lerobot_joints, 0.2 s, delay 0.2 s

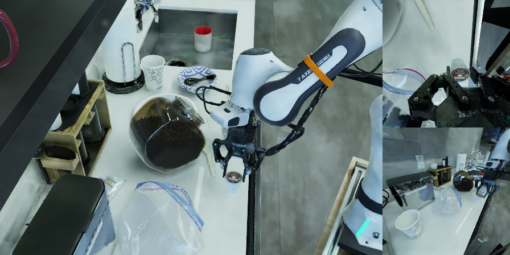R joints 36 -18 -19 -159 16 144 -100, 354 161 97, -4 26 -96, -97 -25 -3, 49. Camera 76 858 915, 38 -65 -66, -86 -51 0
{"j1.pos": 36.0, "j2.pos": -17.5, "j3.pos": -18.8, "j4.pos": -158.6, "j5.pos": 15.8, "j6.pos": 143.6, "j7.pos": -100.2, "grip.pos": 56}

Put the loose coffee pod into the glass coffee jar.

{"j1.pos": 34.4, "j2.pos": -17.1, "j3.pos": -18.1, "j4.pos": -158.1, "j5.pos": 14.0, "j6.pos": 141.7, "j7.pos": -98.4, "grip.pos": 10}
